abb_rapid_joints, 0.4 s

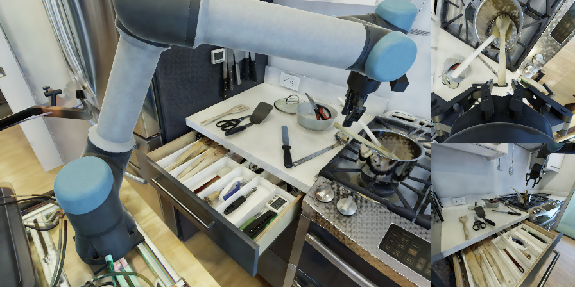R joints -220 -63 75 -104 -77 20, 648 -288 248, 17 16 -97, -84 -49 -23, 45. Camera -70 -500 618, 56 60 -58, 72 -69 -2
MoveAbsJ [-219.5,-63.1,75.5,-104.3,-76.8,20.3], vmax, fine, tool0;
g_MoveTo 45.3;

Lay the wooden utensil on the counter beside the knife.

MoveAbsJ [-219.5,-55.4,71.5,-106.8,-76.5,21.0], vmax, fine, tool0;
g_MoveTo 45.4;
